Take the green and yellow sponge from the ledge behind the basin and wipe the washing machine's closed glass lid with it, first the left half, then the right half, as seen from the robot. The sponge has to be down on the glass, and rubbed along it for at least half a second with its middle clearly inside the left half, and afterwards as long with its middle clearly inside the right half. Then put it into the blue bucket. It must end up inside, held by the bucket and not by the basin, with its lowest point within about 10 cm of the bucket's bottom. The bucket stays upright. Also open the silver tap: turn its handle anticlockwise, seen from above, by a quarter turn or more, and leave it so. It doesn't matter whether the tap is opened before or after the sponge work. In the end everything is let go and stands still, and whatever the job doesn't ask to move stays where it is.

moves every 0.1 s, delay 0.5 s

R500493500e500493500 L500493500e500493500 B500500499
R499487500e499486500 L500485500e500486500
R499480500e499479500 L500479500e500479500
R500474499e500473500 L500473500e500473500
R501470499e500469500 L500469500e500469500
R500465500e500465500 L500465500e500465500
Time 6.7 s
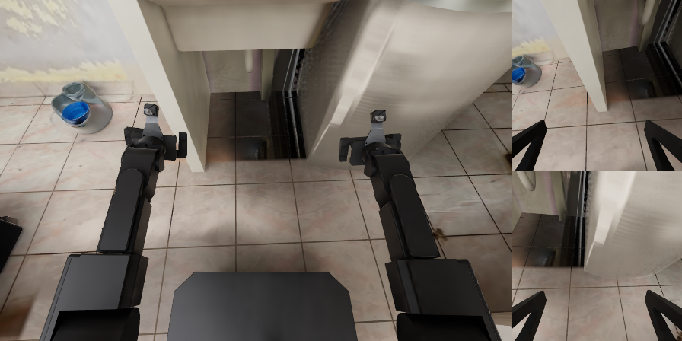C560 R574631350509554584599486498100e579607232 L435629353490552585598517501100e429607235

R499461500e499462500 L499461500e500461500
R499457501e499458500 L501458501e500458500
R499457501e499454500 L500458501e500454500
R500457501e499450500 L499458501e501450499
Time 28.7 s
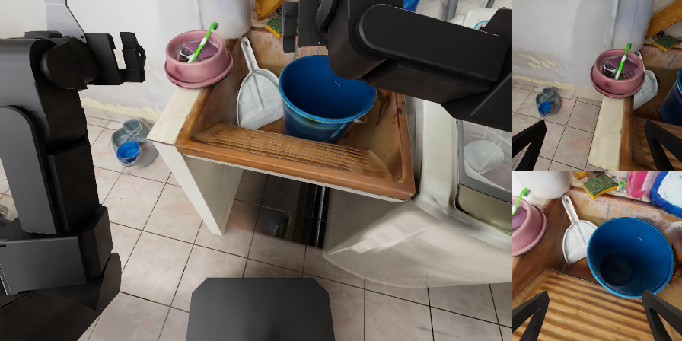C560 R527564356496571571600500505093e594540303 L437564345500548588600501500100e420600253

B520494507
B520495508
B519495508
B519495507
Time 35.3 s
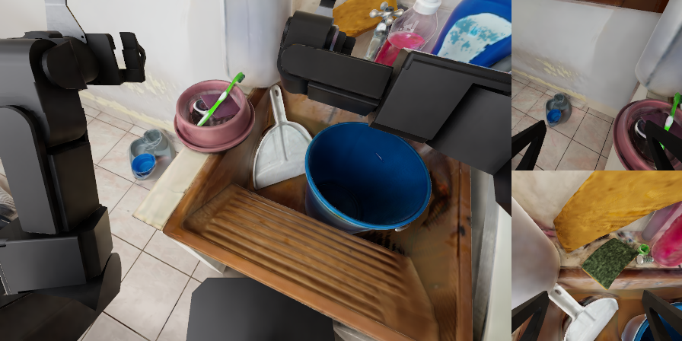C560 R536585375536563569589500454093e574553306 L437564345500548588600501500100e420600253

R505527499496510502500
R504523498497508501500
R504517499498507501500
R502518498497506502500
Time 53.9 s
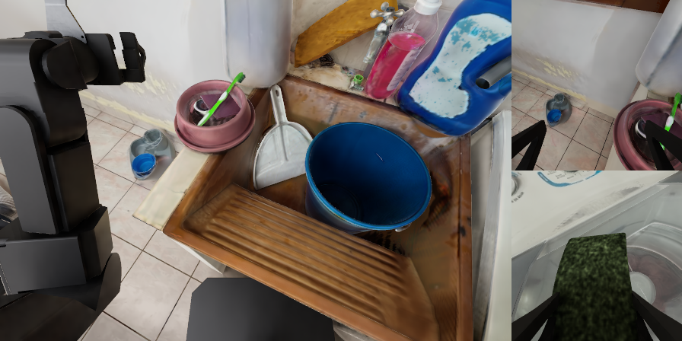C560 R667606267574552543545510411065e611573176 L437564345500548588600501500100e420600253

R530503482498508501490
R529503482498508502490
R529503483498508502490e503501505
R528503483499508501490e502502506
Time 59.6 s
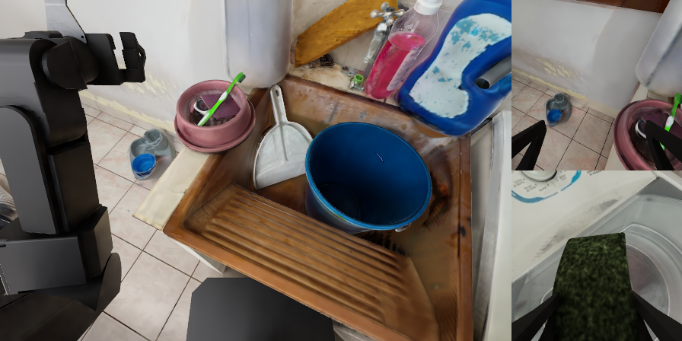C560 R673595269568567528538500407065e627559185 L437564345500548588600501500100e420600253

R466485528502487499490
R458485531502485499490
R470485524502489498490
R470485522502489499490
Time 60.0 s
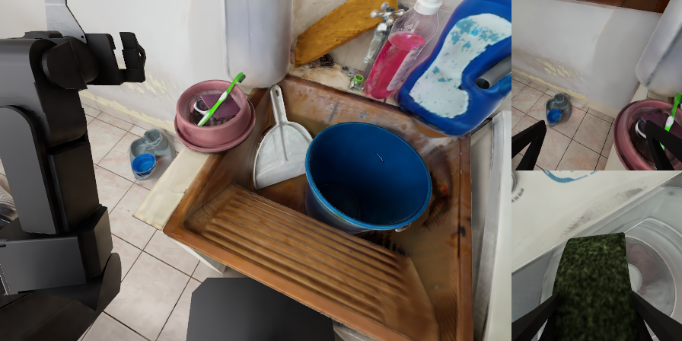C560 R664597272564570532546498411065e628559186 L437564345500548588600501500100e420600253

R465486524501487500490
R457485528501484500490
R470484522502488499490
R469485520501488500490
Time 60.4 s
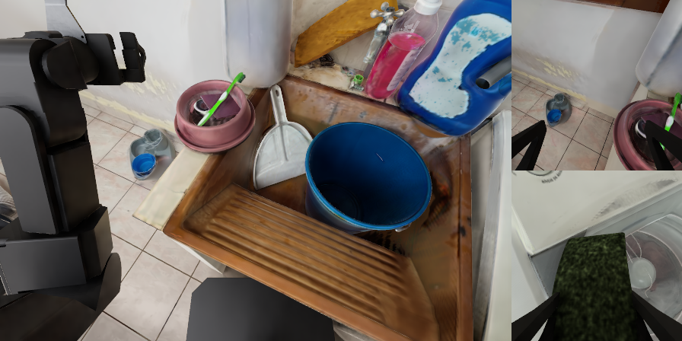C560 R652597279558572538557498418065e631558191 L437564345500548588600501500100e420600253

R464487521499487501490
R457485526499484501490
R470484520501488499490e506497518
R470486517500488500490e505497517
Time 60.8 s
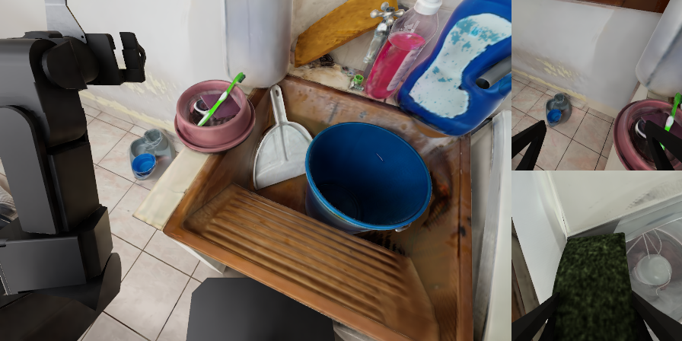C560 R643597284552575542565498424065e633556196 L437564345500548588600501500100e420600253

R463489517498486503490
R459488519498484503490
R461484520497484502490
R459487518495484503490
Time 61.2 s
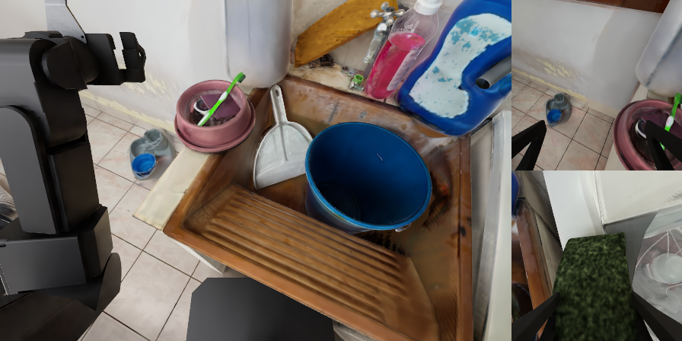C560 R632596290544579544574497433065e637554204 L437564345500548588600501500100e420600253

R466486516498486502490
R466486515498486502490
R461489514495484503490
R468486515498486502490
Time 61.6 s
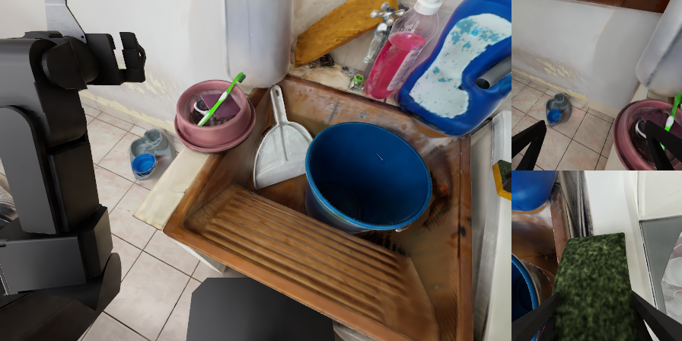C560 R621596295534583544582497443065e638554212 L437564345500548588600501500100e420600253

R470484514497488502490e503485533
R465486512493487502490e501484540
R474482512495488500490
R476481512496489500490
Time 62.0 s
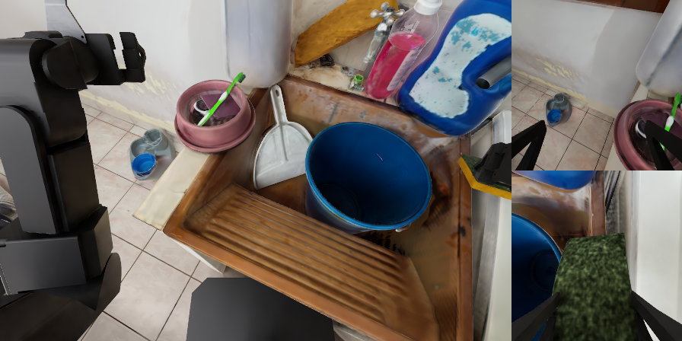C560 R606595301519590539592497461065e640552225 L437564345500548588600501500100e420600253

R471482510492488501490
R474481513495490501490e498466542
R477477511493490498490e496452546
R473476507487489498490
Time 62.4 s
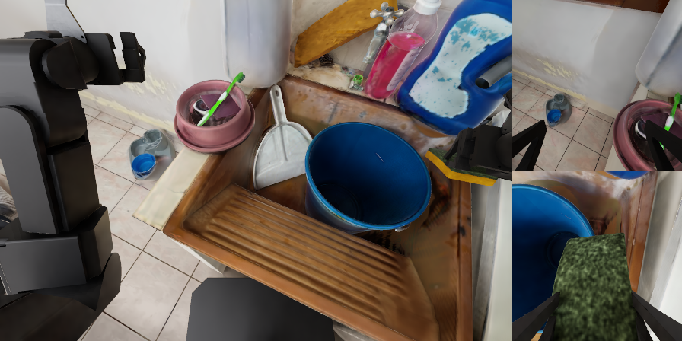C560 R595591306509594532597499475065e639549240 L437564345500548588600501500100e420600253

R473466514489488497490
R468468514487488499490
R474477510490490499490
R482481510495493498490
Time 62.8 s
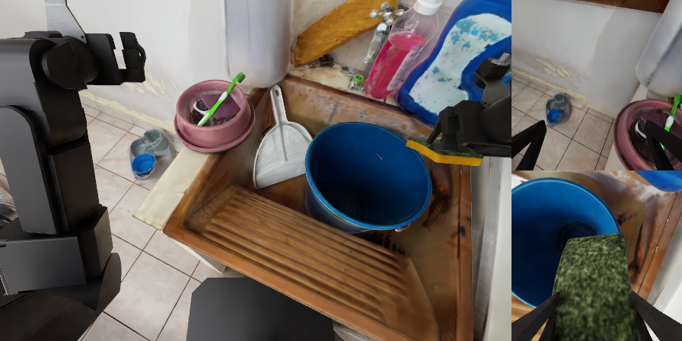C560 R584587309503598520599500487065e638540253 L437564345500548588600501500100e420600253

R492492502496496499490e491480511
R497496502500497499490
R500497499
R499499498
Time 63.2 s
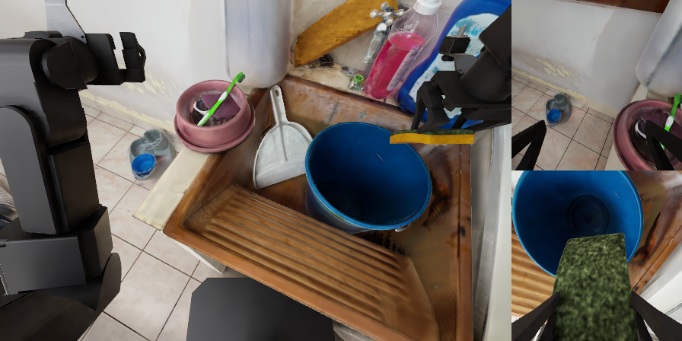C560 R572575313502600499600498502065e632519271 L437564345500548588600501500100e420600253

R499499498
R499498498
R499498498
R499498499
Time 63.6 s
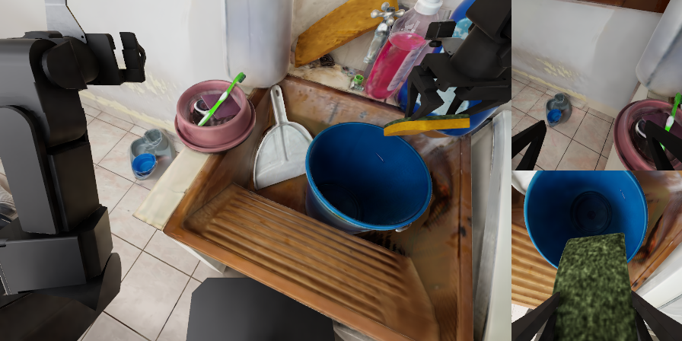C560 R570574314502600494600498504065e629513276 L437564345500548588600501500100e420600253

R499498499
R499498498
R499499499
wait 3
R500508499500496499490
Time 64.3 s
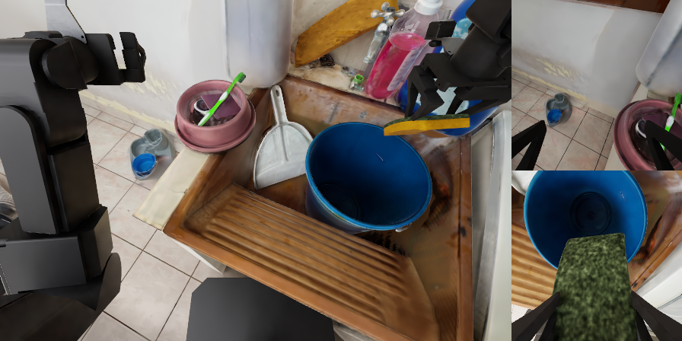C560 R570574314502600495600498505065e629513276 L437564345500548588600501500100e420600253

R500516499499492499490
R502528499497488498490
R503539499496487498490e496504506
R506532500496493498490e495497506
R506528499495493497490
R502527508499488499490
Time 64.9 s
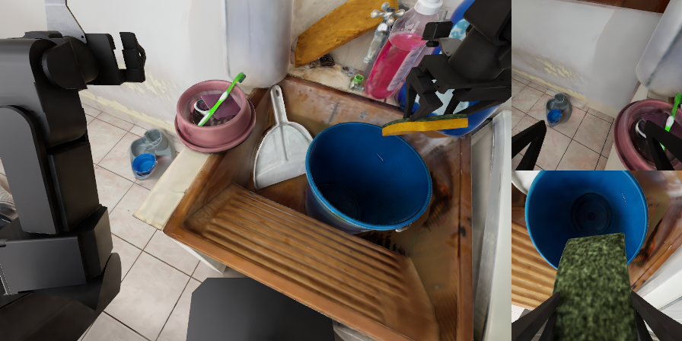C560 R569574314503600496599498510065e629513276 L437564345500548588600501500100e420600253

R503525506499491498490
R505531502497492497490e491503511
R503537502497487498490e489504514
R505528502497492497490
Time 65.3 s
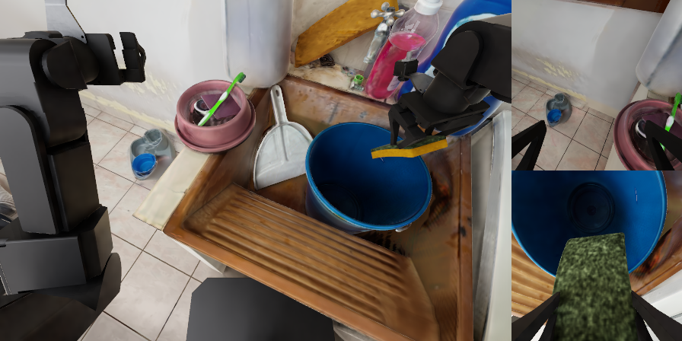C560 R570587312505600492596497528065e628514278 L437564345500548588600501500100e420600253

R506526507499492497490
R505534505498487497490
R505532501496492497490
R505532501497493497490
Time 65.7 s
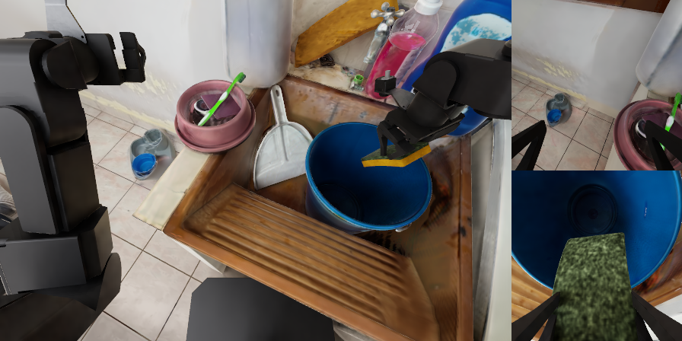C560 R569599312507599491587498549065e625516281 L437564345500548588600501500100e420600253

R504535504498489498490
R504535501497491497490
R505535501498494497490
R505537503499495498490e493528504
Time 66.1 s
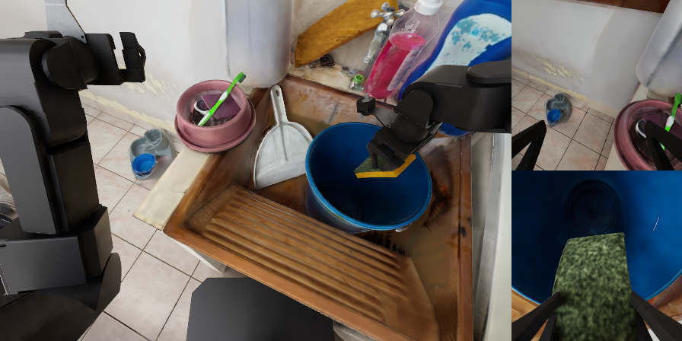C560 R570607313510599492579497561065e622518285 L437564345500548588600501500100e420600253

R505539501498496497490e493532503
R503540500
R502537506
R502533506
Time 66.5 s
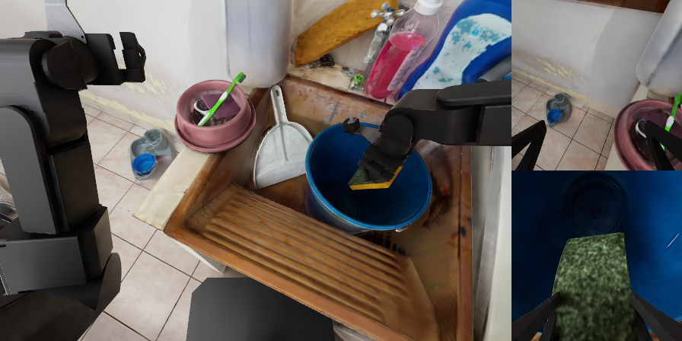C560 R570619314512599492569497573065e618525288 L437564345500548588600501500100e420600253

R503536502
R503539502e490530500
R505537500e491529498
R503537499
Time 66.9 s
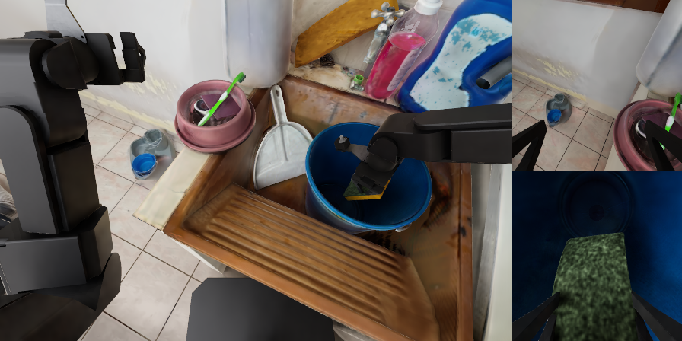C560 R570634313514599491565498576065e615534290 L437564345500548588600501500100e420600253

R503534505
R502531505
R503527502
R504523502
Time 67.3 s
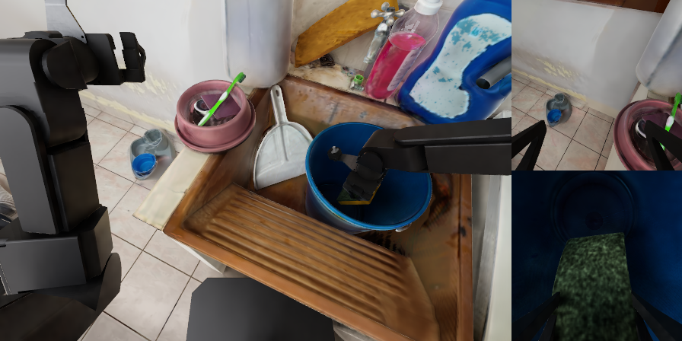C560 R570647312515598490565498576065e611543291 L437564345500548588600501500100e420600253

R505518501
R503516499
R503515500
R502515499
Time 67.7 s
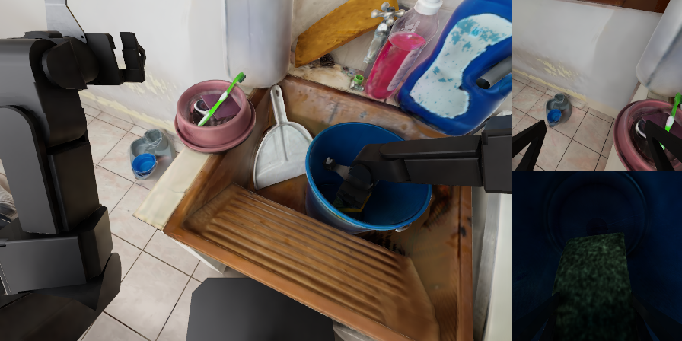C560 R570657313514599491565498576065e607550292 L437564345500548588600501500100e420600253

R502514499
R503511499
R503511499e498510496
R503512498e497511496
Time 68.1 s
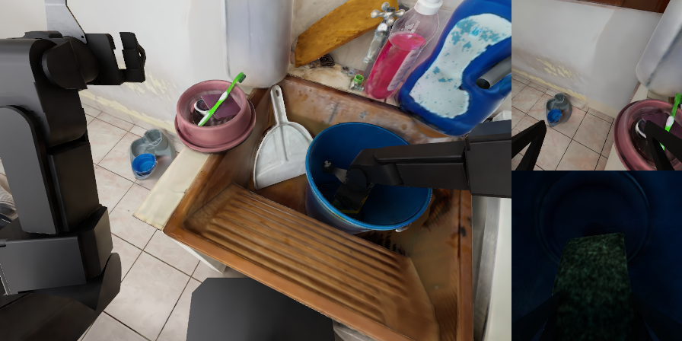C560 R570662314514599491566498575065e604554292 L437564345500548588600501500100e420600253

R501512498
R501508500
R500505501
R500504499500500500522
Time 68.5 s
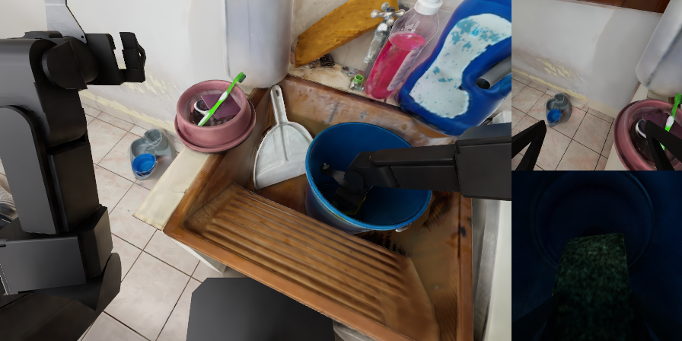C560 R571665314514599491565497576065e603556292 L437564345500548588600501500100e420600253

R500504499500500500522
R501504499500500499518
R501504499
R500503499
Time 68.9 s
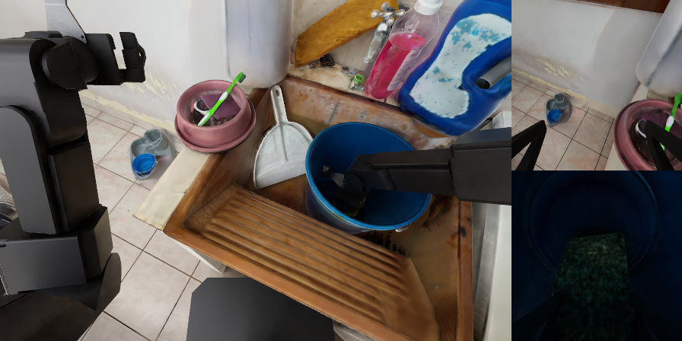C560 R571667314515598491565497576065e602557292 L437564345500548588600501500100e420600253

hold
hold
hold
hold
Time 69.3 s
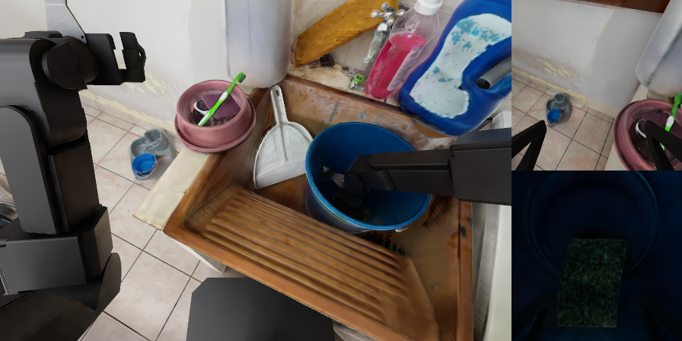C560 R571668314515598491565497576085e602558292 L437564345500548588600501500100e420600253

hold
hold
hold
hold
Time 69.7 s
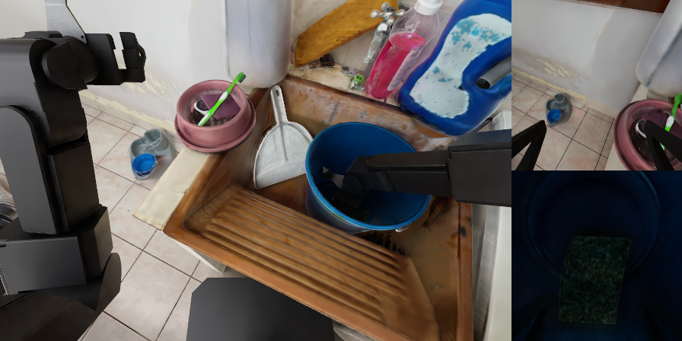C560 R571668314515598491565497576085e602558291 L437564345500548588600501500100e420600253

R500487500
R500476501
R497455501
R500438507
R499430509502501503500
R495432504501500503500e530465488
R493434500500499503500e528468486
R494435502502499503500
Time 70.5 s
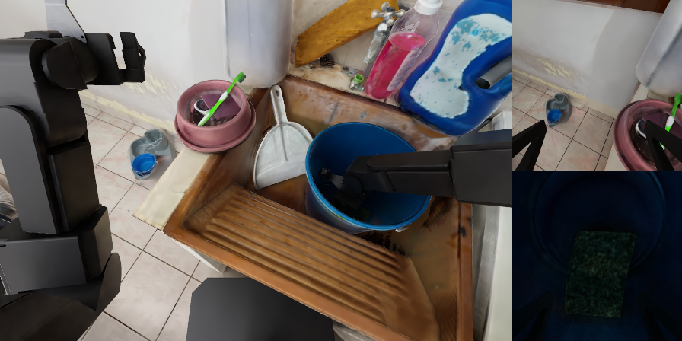C560 R571665312517598489565497576085e604556291 L437564345500548588600501500100e420600253

R496435504504505504500
R494437503505510506500
R496445500505513506500
R495450500505516506500
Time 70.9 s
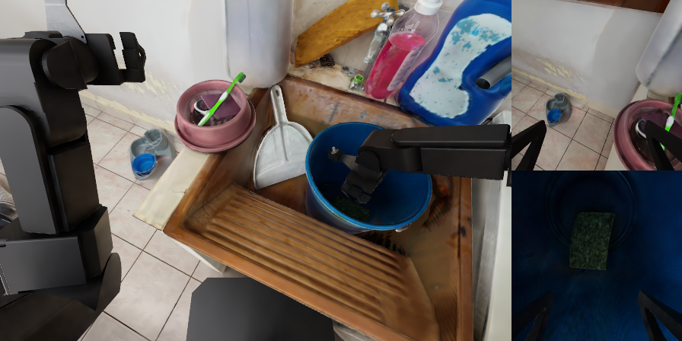C560 R571639314517598488566497575085e615542288 L437564345500548588600501500100e420600253

R495452500506516506500
R495452500506515505500e511473490
R496452500506516505500e509472491
R496452502507515504500
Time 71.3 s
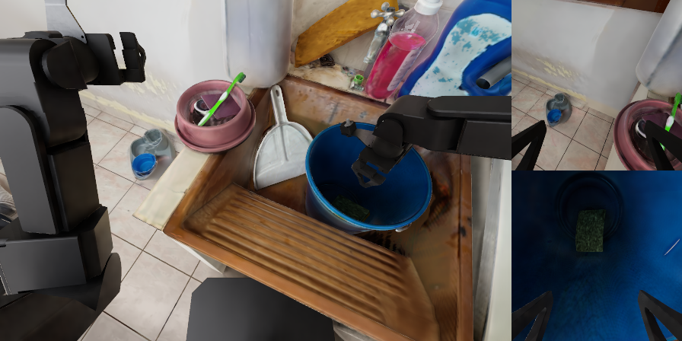C560 R571620316514599491574496567085e621534284 L437564345500548588600501500100e420600253

R496455499505516505500
R494452504505516505500
R492449511506516504500
R490449514506516503500e493468507
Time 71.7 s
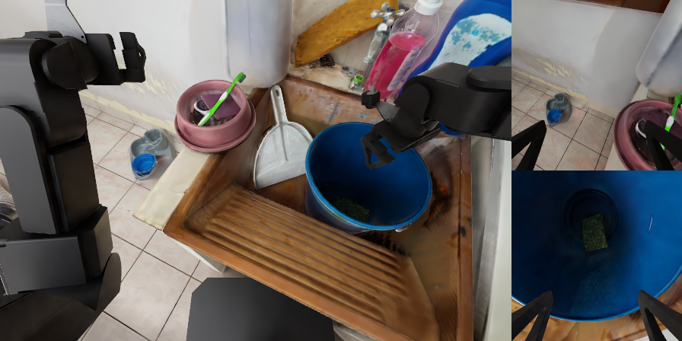C560 R569604317506600496589496545085e626527280 L437564345500548588600501500100e420600253

R484449520506515502500e485463516
R482448526506514499500
R482453527503515500500
R486452532504517500500
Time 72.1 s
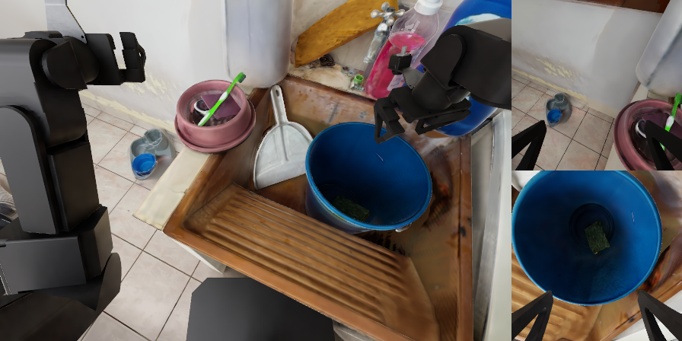C560 R569588320502600502598498519085e627520279 L437564345500548588600501500100e420600253

R489453536504519500500
R491458538502519500500e468459516
R496471537499518500500e468463514
R503475539500518499500
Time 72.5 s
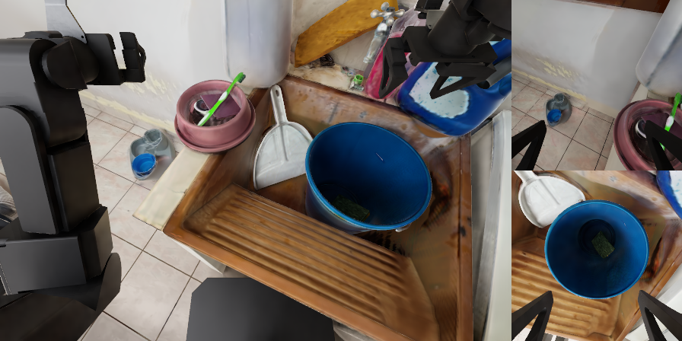C560 R564570328502600508600499494085e621509285 L437564345500548588600501500100e420600253

R505484528498515500500
R506490529497514500495
R506490533496516500495
R506490529497514500500e471480509
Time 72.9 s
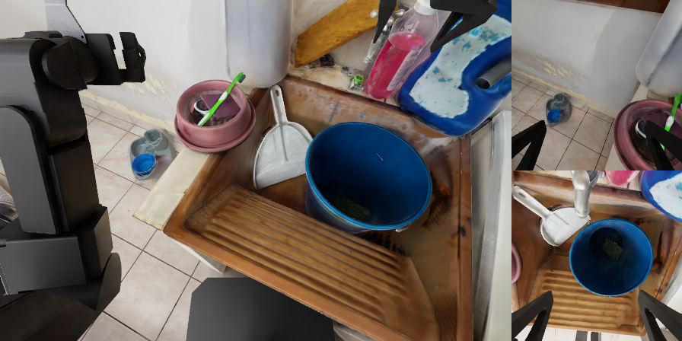C560 R558553343504599509594499467085e609497293 L437564345500548588600501500100e420600253

R506490526498512500500e472480506
R510488525499511499500
R509491524499511500500
R506493518499509500500
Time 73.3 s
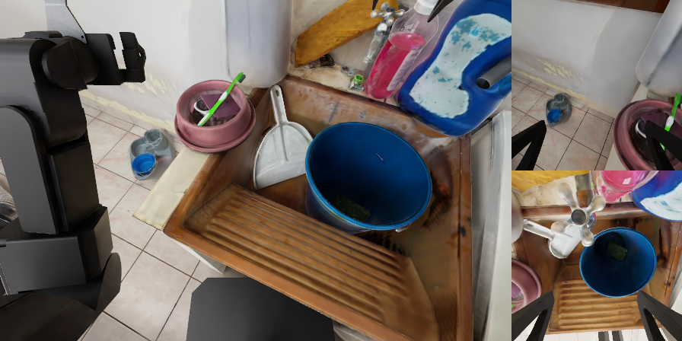C560 R559551355505600503586497449080e598491298 L437564345500548588600501500100e420600253

R505495514499507500500e479489504
R504496510499506500500e481490503
R507491511500505498500
R507488511501505499500
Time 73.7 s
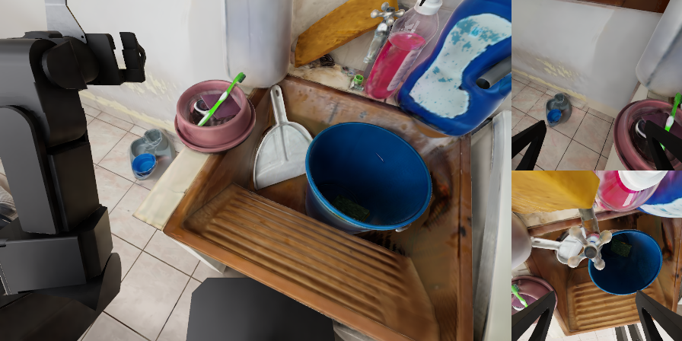C560 R560549363505600499579496439080e589488302 L437564345500548588600501500100e420600253

R507490510501505499500
R505491509501504499500
R505493509501504499500
R504495505
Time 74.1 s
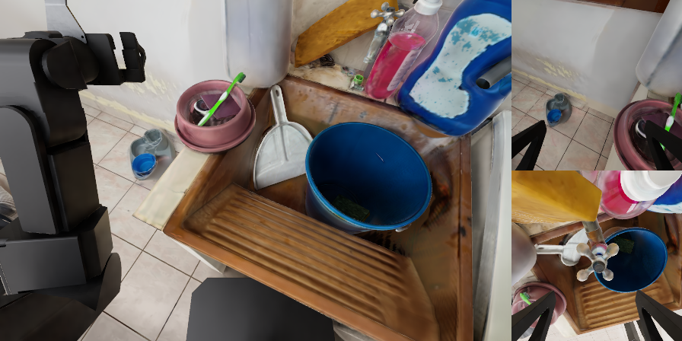C560 R560551368503600495574494433080e581487304 L437564345500548588600501500100e420600253

R505495502
R504496500
R504496501
R504496500
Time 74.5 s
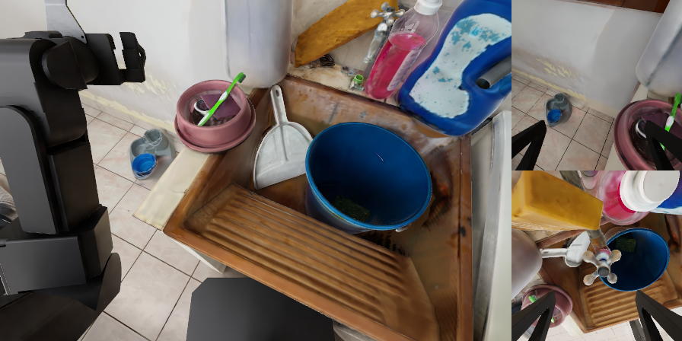C560 R560549371503600495571495430080e577487305 L437564345500548588600501500100e420600253

R504496500
R503497500
R502497500
R501497500
R501497500
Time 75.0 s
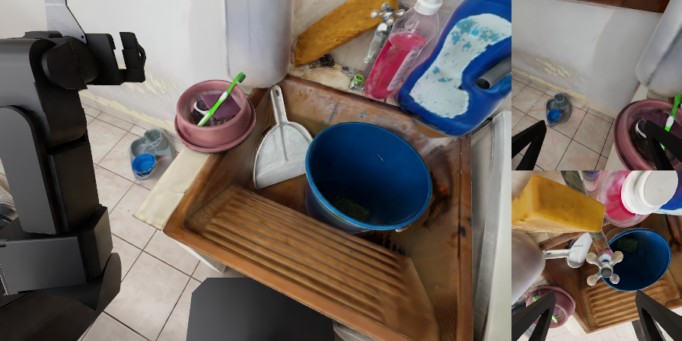C560 R561548372503600495570495429080e576487306 L437564345500548588600501500100e420600253

R501497500
R501497500
R500498500
hold
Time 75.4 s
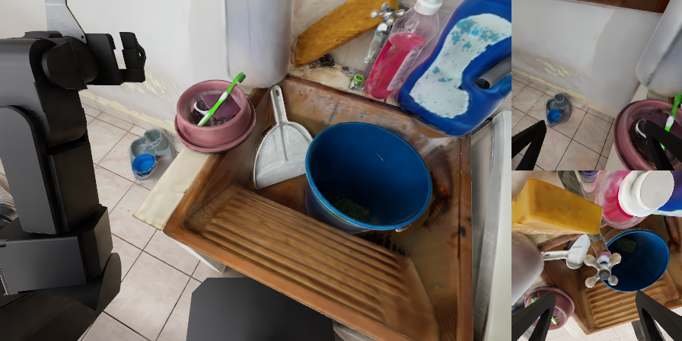C560 R561549372503600495570494428080e576487306 L437564345500548588600501500100e420600253

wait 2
R501504499499500500494
R502509498499500500494
R502518496500500500495
R503525493
R501531490497499502500
R500530491496499502500
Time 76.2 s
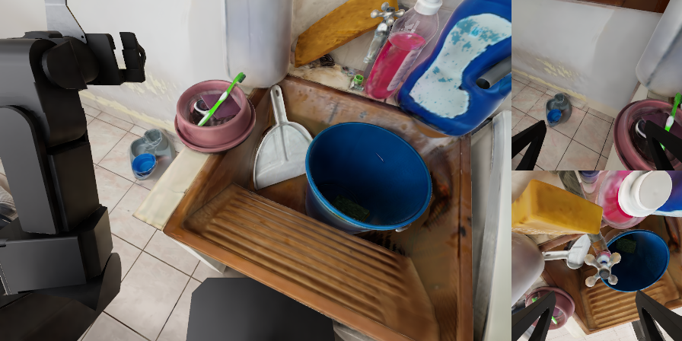C560 R561548372503600496570494428078e576486306 L437564345500548588600501500100e420600253

R497523493497499502500
R497518494498499502500
R498515495498499502500
R499514495497500502500
